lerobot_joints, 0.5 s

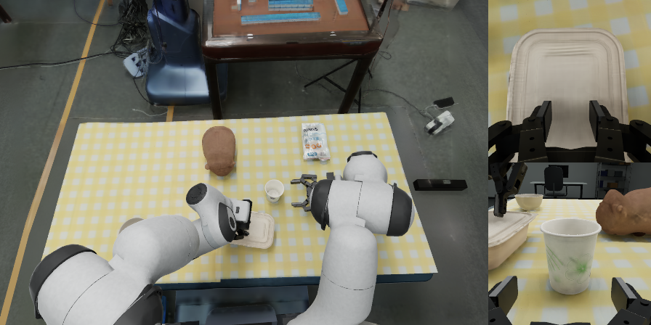R joints -7 48 -23 -113 76 80 150, 490 -257 47, 10 98 -20, 100 -10 1, 85. L joints -17 9 -21 -146 -53 157 69, 361 -62 84, -7 -40 -91, -98 21 -2, 36. Camera 79 -49 1147, 45 -2 -89, -7 -100 -1
{"right_j1.pos": -7.1, "right_j2.pos": 47.8, "right_j3.pos": -22.5, "right_j4.pos": -113.2, "right_j5.pos": 76.0, "right_j6.pos": 80.1, "right_j7.pos": 150.4, "right_grip.pos": 100, "left_j1.pos": -17.2, "left_j2.pos": 9.3, "left_j3.pos": -20.6, "left_j4.pos": -145.6, "left_j5.pos": -53.4, "left_j6.pos": 157.2, "left_j7.pos": 69.3, "left_grip.pos": 43}

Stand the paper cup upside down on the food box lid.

{"right_j1.pos": -7.1, "right_j2.pos": 48.7, "right_j3.pos": -22.8, "right_j4.pos": -111.4, "right_j5.pos": 76.1, "right_j6.pos": 77.9, "right_j7.pos": 151.7, "right_grip.pos": 100, "left_j1.pos": -4.0, "left_j2.pos": -1.2, "left_j3.pos": -8.6, "left_j4.pos": -147.4, "left_j5.pos": -52.8, "left_j6.pos": 131.9, "left_j7.pos": 86.7, "left_grip.pos": 100}
